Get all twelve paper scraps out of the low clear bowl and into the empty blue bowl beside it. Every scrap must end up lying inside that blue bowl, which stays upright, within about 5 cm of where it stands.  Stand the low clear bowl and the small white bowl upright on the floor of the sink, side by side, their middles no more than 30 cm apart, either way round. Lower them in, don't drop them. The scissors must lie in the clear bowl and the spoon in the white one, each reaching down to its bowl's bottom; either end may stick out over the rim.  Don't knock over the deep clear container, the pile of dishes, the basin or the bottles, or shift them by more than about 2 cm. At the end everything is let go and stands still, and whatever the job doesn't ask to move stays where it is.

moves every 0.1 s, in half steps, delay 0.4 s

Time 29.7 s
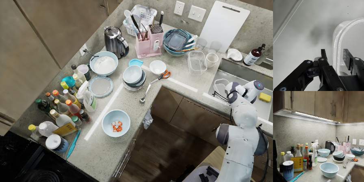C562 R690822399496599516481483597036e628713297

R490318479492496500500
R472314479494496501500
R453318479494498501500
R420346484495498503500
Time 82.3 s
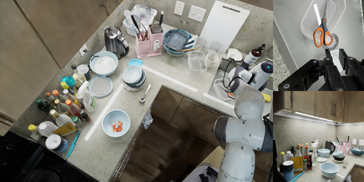C562 R685767401516596523567473569020e608673293

R308502507502446529500
R310500507504446529500
R316498508506448530500
R317498511506448530500
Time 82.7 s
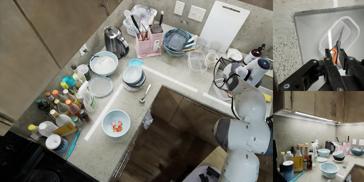C562 R661763402500598522554482582020e604664288

R321498512505450532500
R323500514505450532500
R326500519506450530500
R328500526506450530500
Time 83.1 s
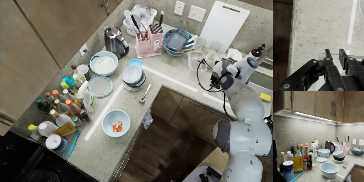C562 R629765402478596518533490594020e601660286

R331508532506452530500
R334518539508452530500
R339538544508454530500
R340552549506456530500
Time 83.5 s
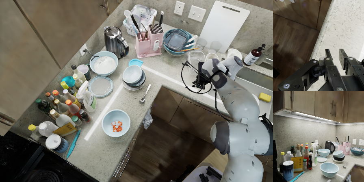C562 R601765401460591511513494599020e598660286

R352564549506462528511
R364572552507466526511
R386572553507472522515
R404570553506476520507
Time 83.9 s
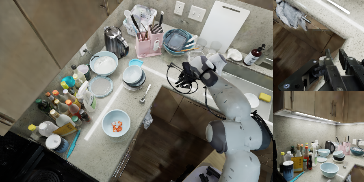C562 R568765400443582496485494599020e595666290

R429562552507482516509
R448556550508486512500
R471546547508492510500
R488538544507496506500
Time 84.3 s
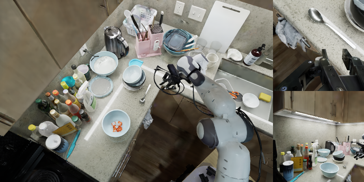C562 R546772400436575485469492595033e592678297

R505528540507498504500
R517520536508500502500
R521516533506502501500
R524514532506504499500
